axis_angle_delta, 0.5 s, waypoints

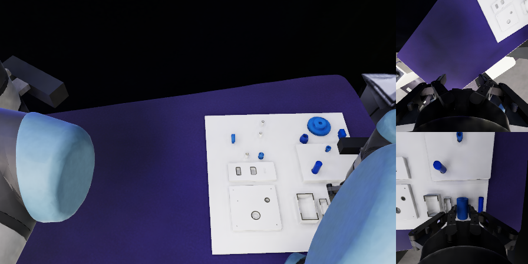R 292 -337 40, -1 0 -100, -19 -98 0, 30. L 331 251 317, 2 2 -100, -68 -73 -2, 85. Camera 7 61 803, 58 -11 -81, -19 -98 0

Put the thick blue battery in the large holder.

right position: 0.2 -0.1 2.2; rotation: -0.67 -0.71 -0.20 0.2; gripper: 2.5
left position: 0.0 0.0 0.0
